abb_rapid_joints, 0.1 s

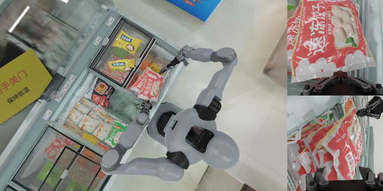R joints -52 10 -27 75 -70 40 58, 346 -348 380, 38 87 -31, 13 28 95, 70. L joints -32 -62 102 -118 -85 19 -16, 306 -83 368, 10 -55 -83, -98 -17 0, 0. Camera 320 21 1627, 4 -9 -99, -85 -52 2
T_ROB_R: MoveAbsJ [-52.1,9.9,-27.4,75.0,-69.5,39.6,57.5], vmax, fine, tool0;
T_ROB_R: g_MoveTo 70.0;
T_ROB_L: MoveAbsJ [-32.3,-62.3,101.5,-118.4,-84.7,18.8,-16.0], vmax, fine, tool0;
T_ROB_L: g_MoveTo 0.0;

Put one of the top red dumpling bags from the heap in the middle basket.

T_ROB_R: MoveAbsJ [-51.8,10.1,-27.4,75.5,-69.1,39.7,56.6], vmax, fine, tool0;
T_ROB_R: g_MoveTo 69.9;
T_ROB_L: MoveAbsJ [-32.3,-63.7,100.2,-116.0,-85.4,18.8,-14.6], vmax, fine, tool0;
